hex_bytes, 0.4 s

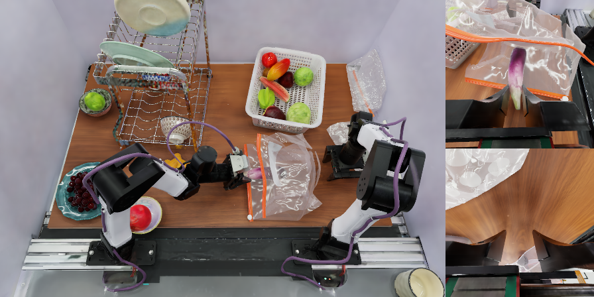R 371 928 441, 5 100 1, 4 1 -100, 64. L 88 900 407, 93 30 21, 20 5 -98, 26. Camera 954, 1 87 49, 100 -1 0

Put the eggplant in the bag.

8038097FE7FA7FF81140E7F6800802800800800FFF
